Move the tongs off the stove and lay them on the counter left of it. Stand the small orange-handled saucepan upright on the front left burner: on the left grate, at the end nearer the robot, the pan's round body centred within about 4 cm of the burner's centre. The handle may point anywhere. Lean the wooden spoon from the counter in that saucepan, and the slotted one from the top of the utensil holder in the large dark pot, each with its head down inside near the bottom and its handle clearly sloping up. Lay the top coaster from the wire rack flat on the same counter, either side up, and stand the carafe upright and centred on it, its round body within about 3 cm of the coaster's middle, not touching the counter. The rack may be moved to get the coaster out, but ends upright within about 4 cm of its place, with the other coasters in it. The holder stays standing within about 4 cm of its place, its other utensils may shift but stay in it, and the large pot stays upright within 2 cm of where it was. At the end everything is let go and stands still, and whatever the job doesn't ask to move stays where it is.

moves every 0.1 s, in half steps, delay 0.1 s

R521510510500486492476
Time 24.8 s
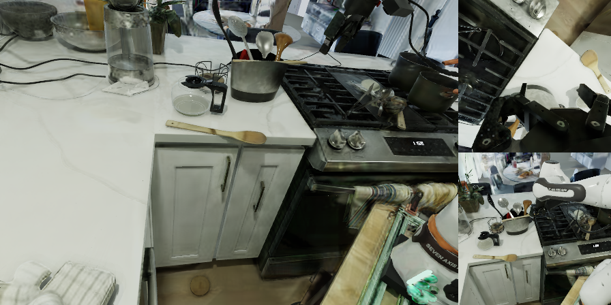C539 R578554438482598508428493431087e653481331

R541520519502472484476
R559528529500460477479
R569532536500454472488
R572530539500452472500
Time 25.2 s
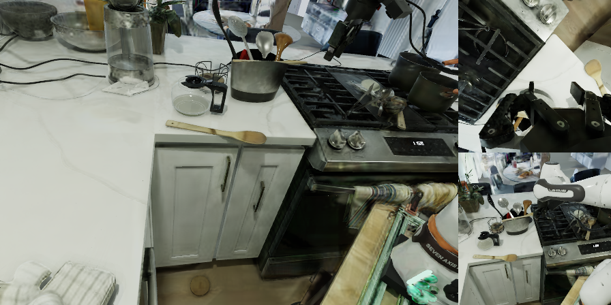C539 R584558440489599506439498421064e653481332

R572526542500452472500
R570524540500450472500
R572524542500450469500
R570524540500450469500
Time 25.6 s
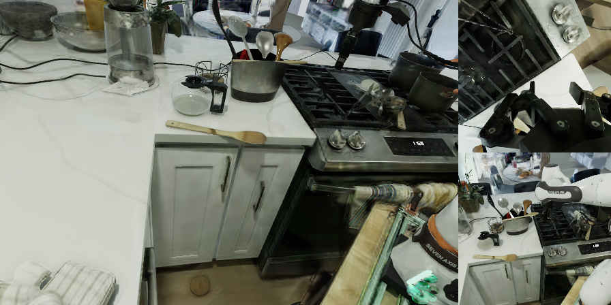C539 R596564446502600506462506408064e650481336

R570524540500450469500
R572524542499450470500
R572522542500450472500
R573522543500452472500
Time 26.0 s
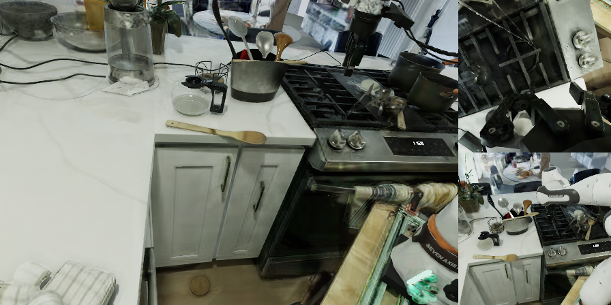C539 R604568450513599507484509402064e648481339

R572524545503450472500
R572526545503450472500
R570530543502450473500
R569532542503450475500
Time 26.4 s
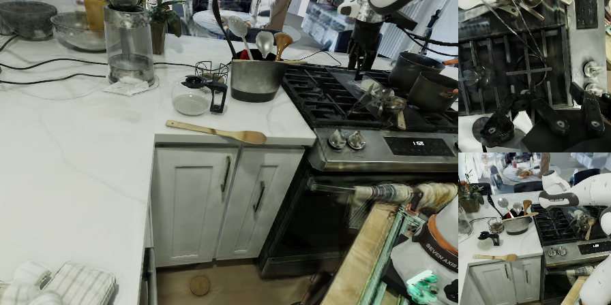C539 R615572455525596511509509401064e647481341

R570532543503450475500
R569532542503450475500
R570532540503448475500
R549522530503462483500
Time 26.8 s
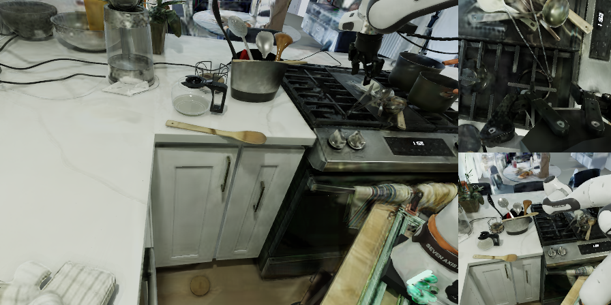C539 R625576461535592519533507406064e647481342

R545520526502466484500
R542516526502466484500
R541516527502466484500
R531512520502476490500
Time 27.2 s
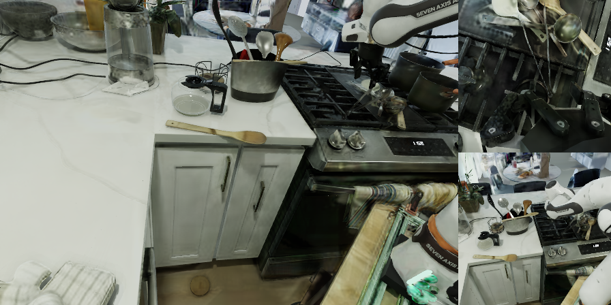C539 R631579464539589524548503412064e647481343

R527512519503478492500
R524508519503480492500
R525508517503480492500
R524508516501482493500
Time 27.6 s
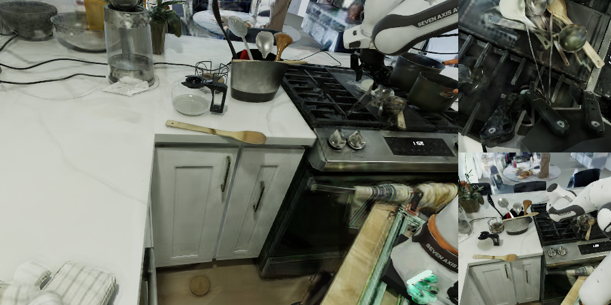C539 R634581466541587528555501416064e647481343

R524508516503482494500
R522508517503484494500
R522508517503484494500
R518506513501486496500
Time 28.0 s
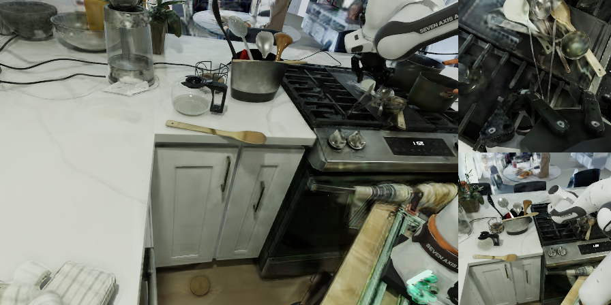C539 R637582467542586530560499420064e647481343

R513504510501490499500
R508500509501492499500
R506498509503494500500
R506498509503494500500
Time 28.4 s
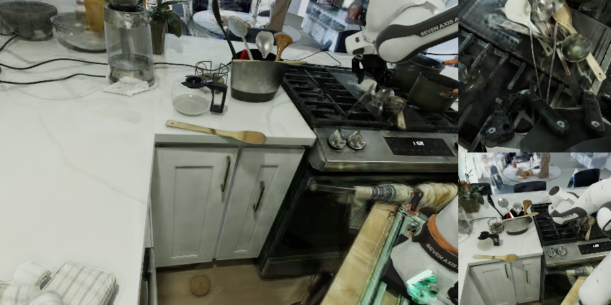C539 R638583467542585531561498421064e647481344

R506498509503494500500
R506500506
R504500501
hold
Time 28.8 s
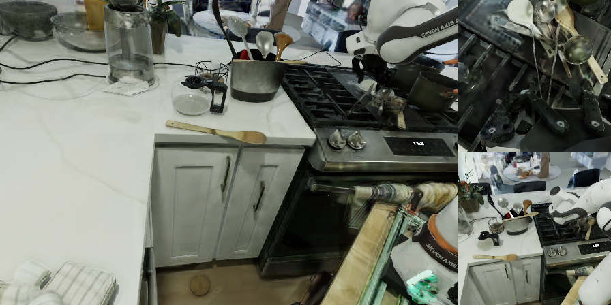C539 R638583468541585533563499423064e647481343

hold
hold
hold
R511522511
R521546521
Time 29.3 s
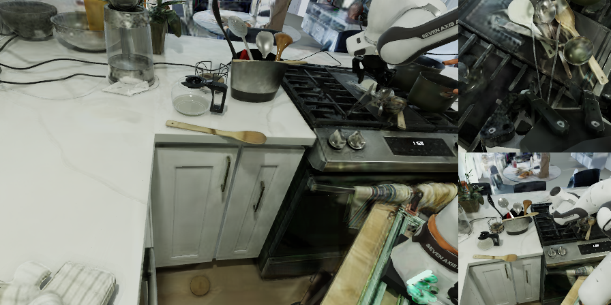C539 R638583469541585533564499423064e647482344

R525554526
R528562529
R524558530
R520552528
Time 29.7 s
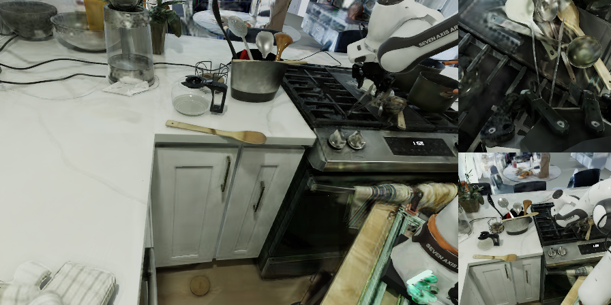C539 R642591471540585533564500423064e645482348

R517542526
R514534523
R511526523
R511520523
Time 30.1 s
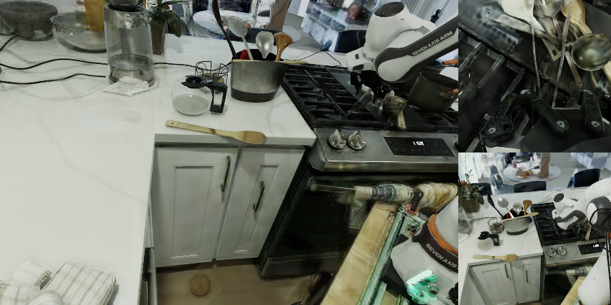C539 R644597473540586533564499423064e642483352

R510518521
R511516523
R511516523
R508514523
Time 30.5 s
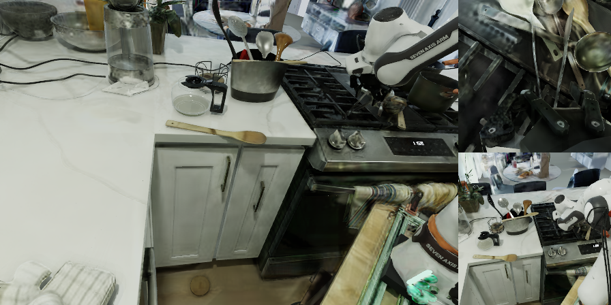C539 R646600474540586533564499424064e641484354

R507510521
R504504518
R503502517
R503500517
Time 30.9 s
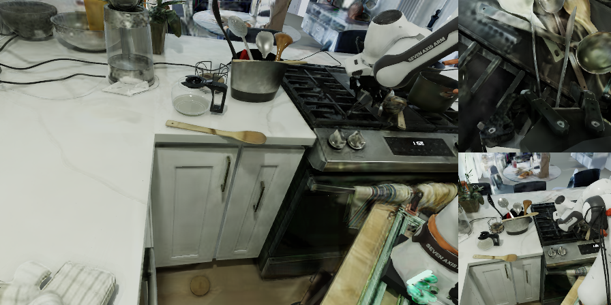C539 R646601474540586533565499424064e640484356

R501500516
R503500514
R501502510501504499460
R501502504501504499460
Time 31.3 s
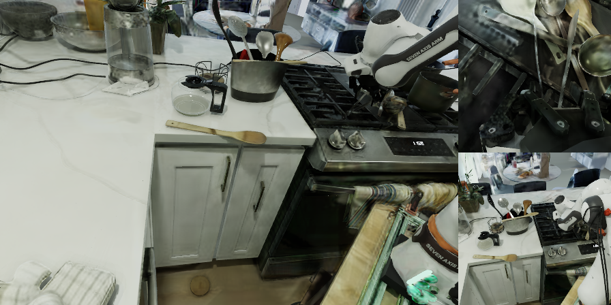C539 R646601476541585533564499424061e639484357

R500500500500504500460
R500500497500502500460
R499498496500502500460
R499500496500500500469
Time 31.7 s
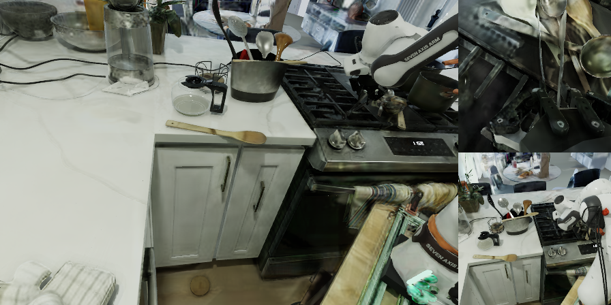C539 R647601477541585533563499423017e639484358

R499500496500500500479
R499500496500500500488
R499500496500500500492
R499498496500500500492
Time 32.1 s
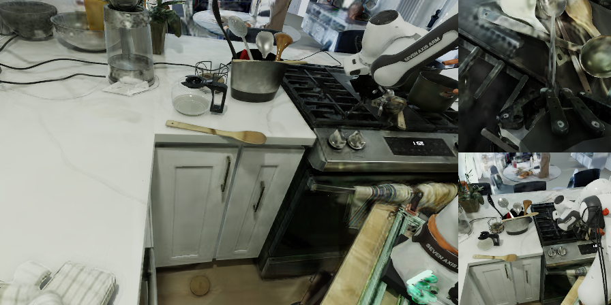C539 R647601477541585533563499423009e639484357

R499500496500500500492
R499500496
R499500496
R499498496
R499498496
R499498496
R499498496
R499498496
R499498496
R499498496
R499498496
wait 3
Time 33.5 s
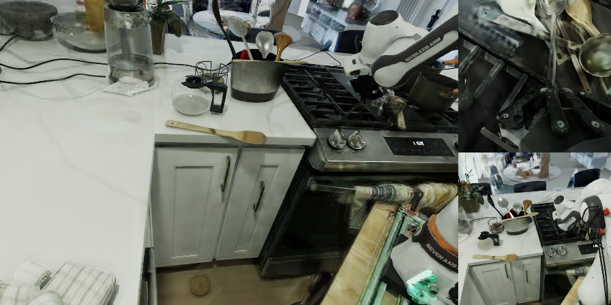C539 R646601476541585533563500423009e639484357

hold
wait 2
R497464500
R494428497
R490394496
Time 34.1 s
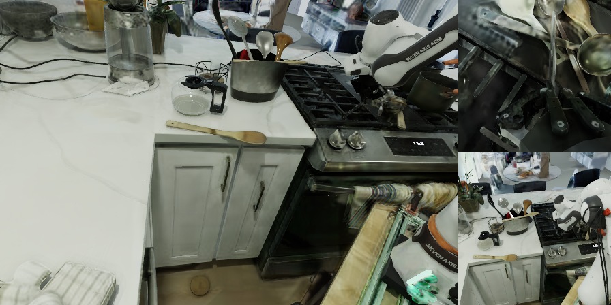C539 R646598476542585533563499422009e641484355

R487374496
R490406496
R493448496496496504492
R494484497494496503492
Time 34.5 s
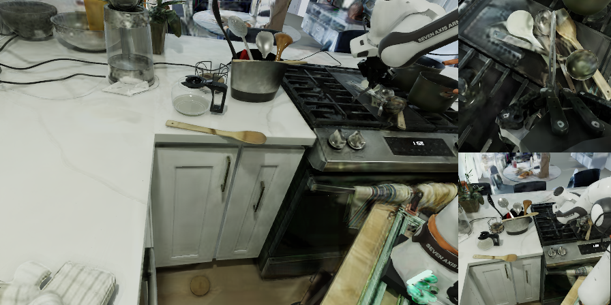C539 R646582475543583535562501422009e645482348

R494506500493496501492
R491512503493496501492
R493510504493496501492
R494510506494498503492
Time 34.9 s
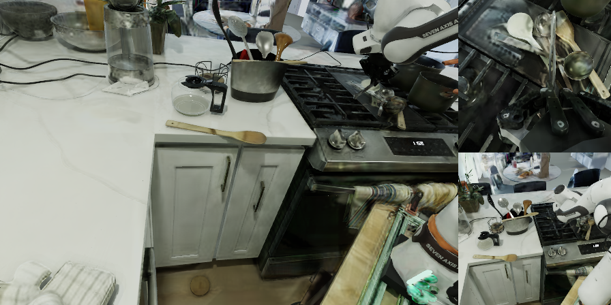C539 R645582474542584534563500422009e646482346

R497506508
R498502510
R501498510
R503498509
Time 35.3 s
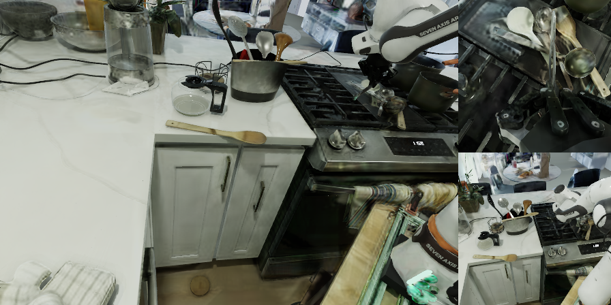C539 R645583474541585532563499423009e646482347

R503498506
R503498503
hold
hold
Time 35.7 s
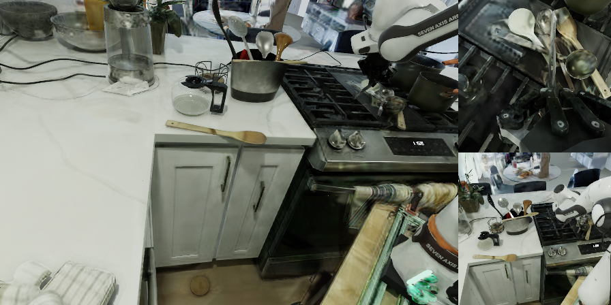C539 R645583475541585533563499422009e645482348

hold
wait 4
R472500488
R444500477499500501492
R417500467497502503492
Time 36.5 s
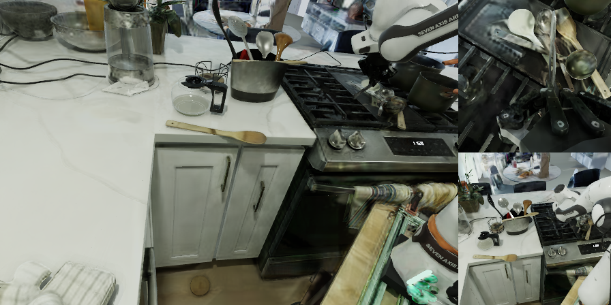C539 R643583475541585533564499423009e645482348

R428500467
R427496462500506503492
R428494461500508503492
R420492455499508504492
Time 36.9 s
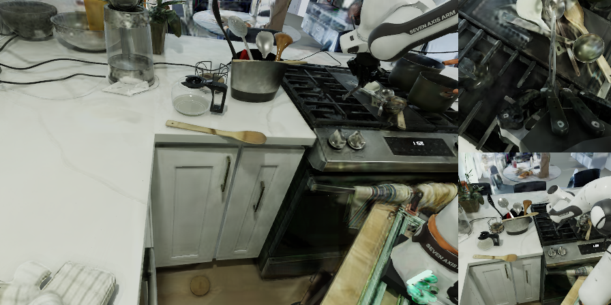C539 R631584471540586531564498423009e643482347

R437490464500508503492
R435490463500508503492
R431490461501508504492
R421490457501508504492
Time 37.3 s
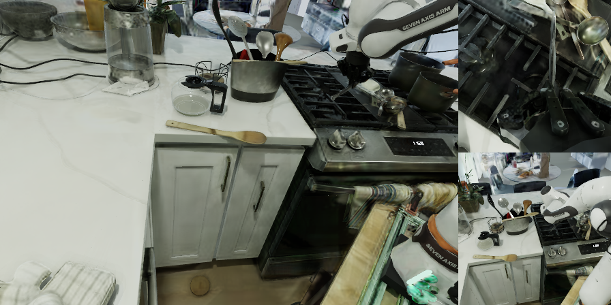C539 R619584466538588529564498423009e642482347

R438490463500508503492
R435490463500508503492
R431492461500508503492
R421492460500510503492
